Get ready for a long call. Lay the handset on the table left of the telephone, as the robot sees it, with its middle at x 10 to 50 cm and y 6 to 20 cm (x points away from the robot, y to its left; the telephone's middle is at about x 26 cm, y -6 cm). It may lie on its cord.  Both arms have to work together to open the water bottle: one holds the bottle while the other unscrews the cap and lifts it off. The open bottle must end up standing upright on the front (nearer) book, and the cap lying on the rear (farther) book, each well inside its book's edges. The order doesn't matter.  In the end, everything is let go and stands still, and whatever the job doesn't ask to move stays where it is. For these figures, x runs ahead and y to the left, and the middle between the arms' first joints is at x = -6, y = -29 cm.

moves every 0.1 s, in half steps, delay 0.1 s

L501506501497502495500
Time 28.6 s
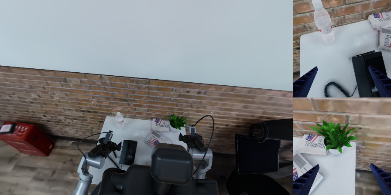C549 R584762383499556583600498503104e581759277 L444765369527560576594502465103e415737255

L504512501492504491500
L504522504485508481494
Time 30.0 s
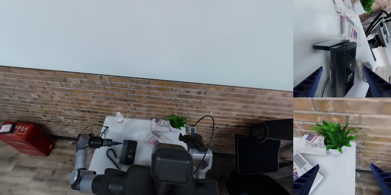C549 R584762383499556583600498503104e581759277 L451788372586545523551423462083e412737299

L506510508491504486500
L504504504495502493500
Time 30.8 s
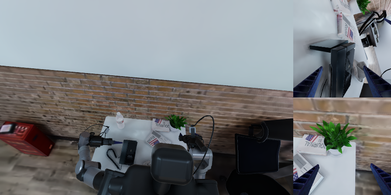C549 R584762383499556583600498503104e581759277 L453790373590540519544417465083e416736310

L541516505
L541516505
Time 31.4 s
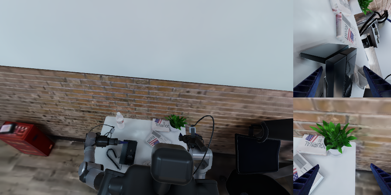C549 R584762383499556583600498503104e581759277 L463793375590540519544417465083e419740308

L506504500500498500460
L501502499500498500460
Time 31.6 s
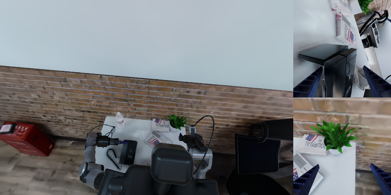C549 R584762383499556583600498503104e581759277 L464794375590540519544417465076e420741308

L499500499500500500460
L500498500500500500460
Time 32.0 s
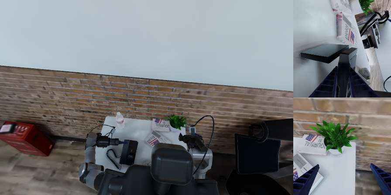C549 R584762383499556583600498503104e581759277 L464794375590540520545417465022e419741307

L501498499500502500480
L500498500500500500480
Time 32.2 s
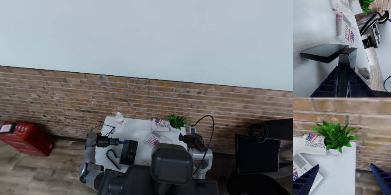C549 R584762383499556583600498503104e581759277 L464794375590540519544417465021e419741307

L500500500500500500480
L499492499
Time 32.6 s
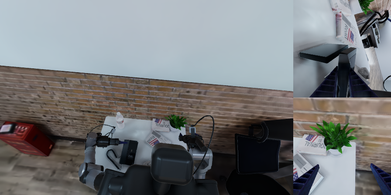C549 R584762383499556583600498503104e581759277 L464793375590540519544417465021e419741307

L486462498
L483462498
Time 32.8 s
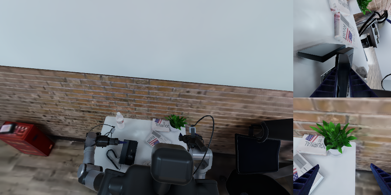C549 R584762383499556583600498503104e581759277 L463790374590540519544417466021e418740305

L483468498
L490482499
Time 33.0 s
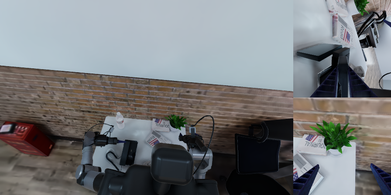C549 R584762383499556583600498503104e581759277 L461786374590540519544417465015e416739304

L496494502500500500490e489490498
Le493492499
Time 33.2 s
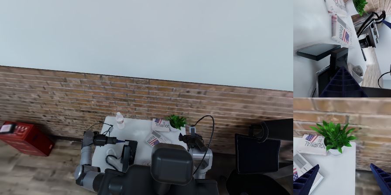C549 R584762383499556583600498503104e581759277 L461785374590540519544417465000e415739304

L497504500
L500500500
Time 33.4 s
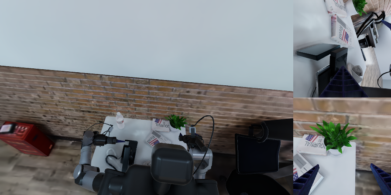C549 R584762383499556583600498503104e581759277 L461785374590540518544417465000e414738304

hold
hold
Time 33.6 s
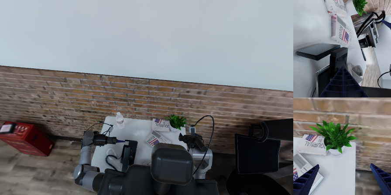C549 R584762383499556583600498503104e581759277 L461785374590540518544417465000e414738304

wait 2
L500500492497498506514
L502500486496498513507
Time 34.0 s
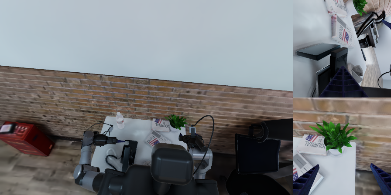C549 R584762383499556583600498503104e581759277 L461785373589541519545417466001e414738303

L504500469495498530509
L507498456492496542505
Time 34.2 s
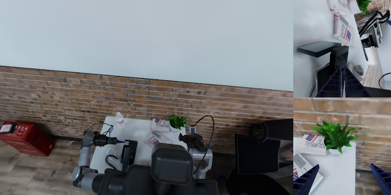C549 R584762383499556583600498503104e581759277 L461785372586548519551420469008e412737299

L511496446494498546515
L511498446494498546512
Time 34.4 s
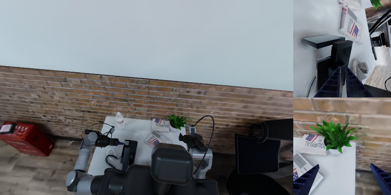C549 R584762383499556583600498503104e581759277 L461785367576562520565428474014e407734292

L513502447493498544518
L514506445491496546513
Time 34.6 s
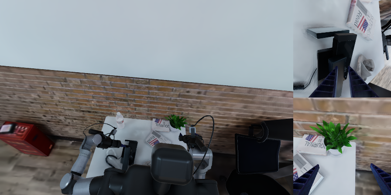C549 R584762383499556583600498503104e581759277 L461785362564574519577440478026e403729288

L514512445491496546520
L514516445491498546515
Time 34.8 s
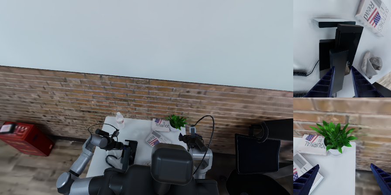C549 R584762383499556583600498503104e581759277 L462787356545587517589457484041e400725289

L514518448490498547522
L514518451490498547515
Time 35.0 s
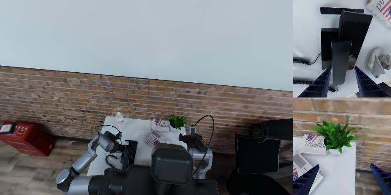C549 R584762383499556583600498503104e581759277 L462789351533593515594469487052e400724292

L513514458492500539518
L512512465495500533511
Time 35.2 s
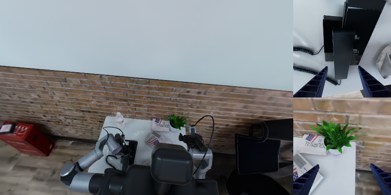C549 R584762383499556583600498503104e581759277 L462791347516598512598485490065e403725299

L507510477496500523509
L509506487496502513500e511484545
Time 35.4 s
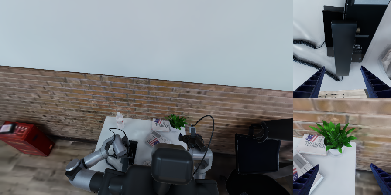C549 R584762383499556583600498503104e581759277 L463792343505599510600496491074e406727304

L504502496499500507500e499476531
hold
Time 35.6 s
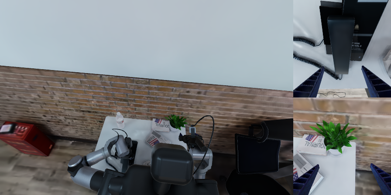C549 R584762383499556583600498503104e581759277 L464793342501600509600499491076e407726308

hold
hold
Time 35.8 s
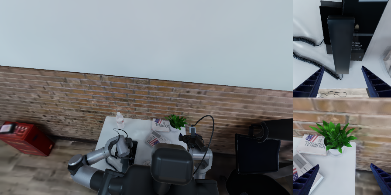C549 R584762383499556583600498503104e581759277 L464793342501600509600500491076e407725309

hold
L499520501500500500493
L499540501500500500493
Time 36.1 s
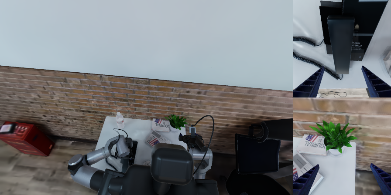C549 R584762383499556583600498503104e581759277 L464793342501600509600500491075e407726309

L496552496
L496554496e501504496
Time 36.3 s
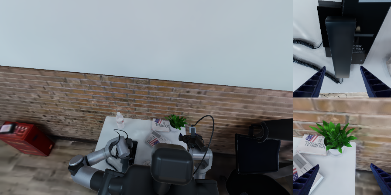C549 R584762383499556583600498503104e581759277 L464798343501600509600500491070e407727308

L496546496e500500500
L494536500
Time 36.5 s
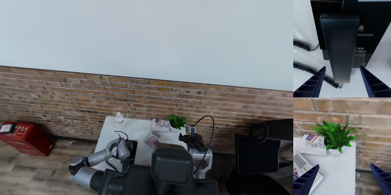C549 R584762383499556583600498503104e581759277 L464803342501600509600500491070e407727307

L499524501
L499518499
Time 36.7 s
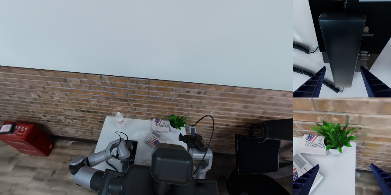C549 R584762383499556583600498503104e581759277 L463806343501600509600500491070e408728307

L499510499500500500460
L499504499500500500460
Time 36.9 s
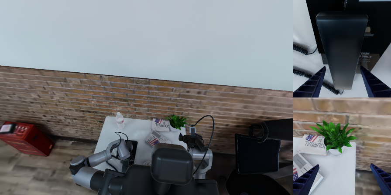C549 R584762383499556583600498503104e581759277 L464807343501600509600500491063e408728307

L496502499499500501460
L496502499499500501460
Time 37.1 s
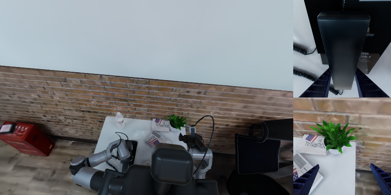C549 R584762383499556583600498503104e581759277 L464807342501600509600500491045e408729307

L497502500500500500460
L497502500500500500460
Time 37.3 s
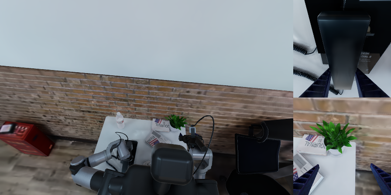C549 R584762383499556583600498503104e581759277 L464807342501600509600500491045e408729307

L499496499
L497488497
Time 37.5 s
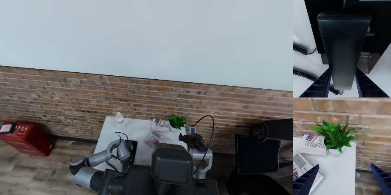C549 R584762383499556583600498503104e581759277 L463807342501600509600500491045e408728307

L496476496
L496466496
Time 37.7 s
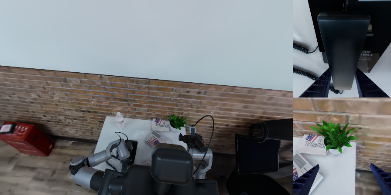C549 R584762383499556583600498503104e581759277 L463806342501600508600500491045e407728307

L494466500
L495470503
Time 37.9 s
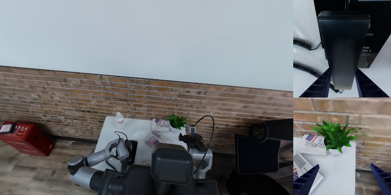C549 R584762383499556583600498503104e581759277 L462803341501600508600500491045e406726307

L499482504
L502492504e498488509
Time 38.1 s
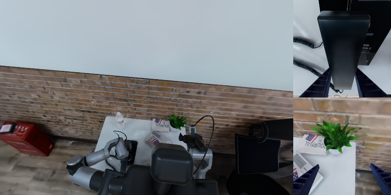C549 R584762383499556583600498503104e581759277 L461801341501600508600500491045e405724307

L503496503e499490507
hold
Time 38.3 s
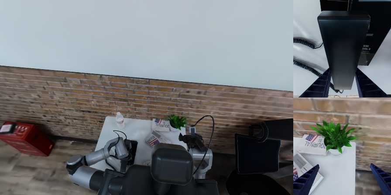C549 R584762383499556583600498503104e581759277 L461800342501600508600500491045e405723307

hold
hold
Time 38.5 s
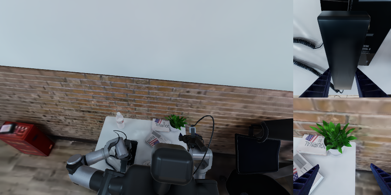C549 R584762383499556583600498503104e581759277 L461800342501600508600500491045e405723308

L489496503497494500490
L474496509493486499490
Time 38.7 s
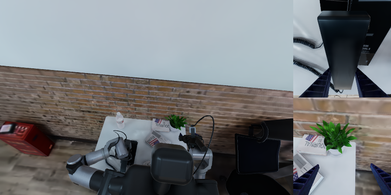C549 R584762383499556583600498503104e581759277 L461800341501600508600500491045e405723308

L443494522487470496490
L424492526483460495490
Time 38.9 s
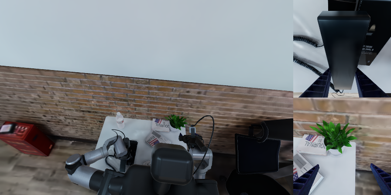C549 R584762383499556583600498503104e581759277 L458799342502600504600498498045e404721307

L414496533481454497490
L420504533480454495490
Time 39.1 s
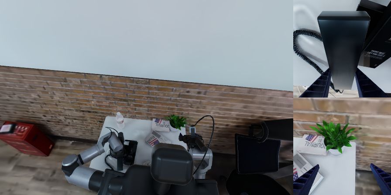C549 R584762383499556583600498503104e581759277 L450798345504600497599497513045e401717306

L420516533478450494490
L421524534476448494490
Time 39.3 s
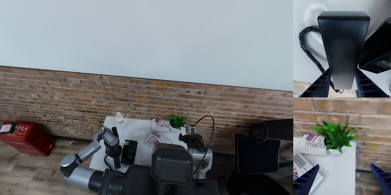C549 R584762383499556583600498503104e581759277 L442799348507599490595496530045e401716306

L427528534476450494490
L431530535478450494490
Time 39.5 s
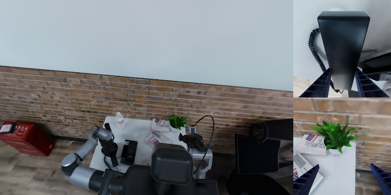C549 R584762383499556583600498503104e581759277 L435802351512598482588498547045e402718308

L443534527481458497490
L453534522484464497490
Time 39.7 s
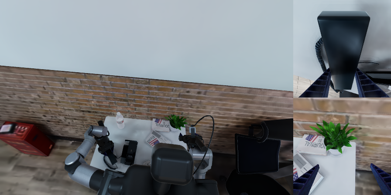C549 R584762383499556583600498503104e581759277 L428805354517596478579500561045e405720311

L474536511491480498490
L489538503497492500490
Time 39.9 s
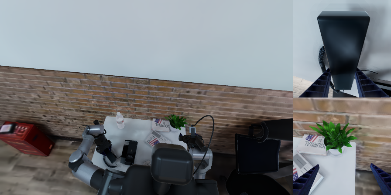C549 R584762383499556583600498503104e581759277 L424809356521595475572502569045e409722315

L499532499
L497522500
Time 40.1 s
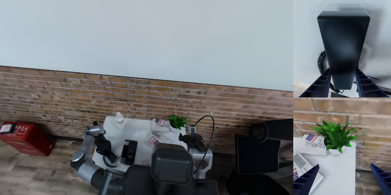C549 R584762383499556583600498503104e581759277 L424813356522594475571502570045e411724316

L496510502499500501520
L497504500499500501520
